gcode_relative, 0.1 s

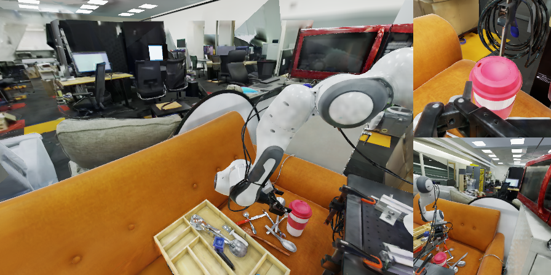R 376 -28 279, -75 -54 -37, -58 82 -2, 87. Camera 335 585 903, 54 -68 -49, -79 -61 -3

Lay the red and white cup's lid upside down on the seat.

G91 G1 X0.9 Y0.5 Z-2.8 A0.1 B0.3 C0.0 S87.2
